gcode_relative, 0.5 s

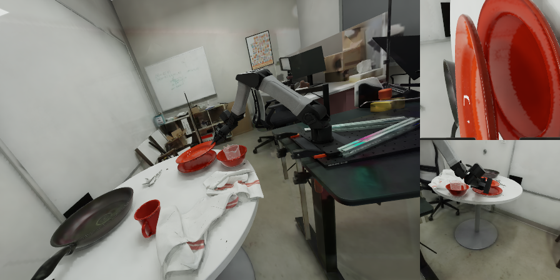R 462 -241 97, 89 25 -39, -38 -6 -92, 3. Camera 280 567 391, 22 -93 -30, -94 -12 -30

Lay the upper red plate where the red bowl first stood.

G91 G1 X1.2 Y0.3 Z1.3 A-0.3 B-0.1 C0.4 S0.0
